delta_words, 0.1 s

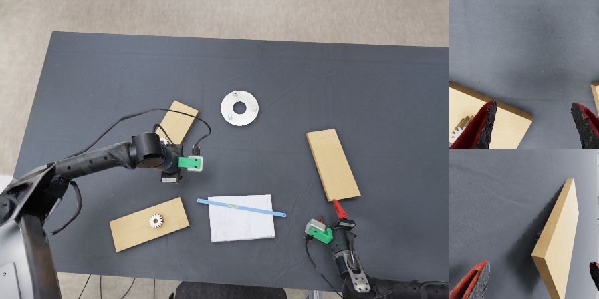R 310 796 -1, 0 59 81, 24 -78 57, 79. L -150 774 132, 13 99 0, -6 1 -100, 59. Camera 872, -1 97 24, 100 1 0

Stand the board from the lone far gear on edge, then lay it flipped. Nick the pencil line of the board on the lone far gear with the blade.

R right 9 down 2 near 3 tipaway 2 tipright 1 open 1 L right 6 down 4 near 11 cw 1 tipleft 1 open 1
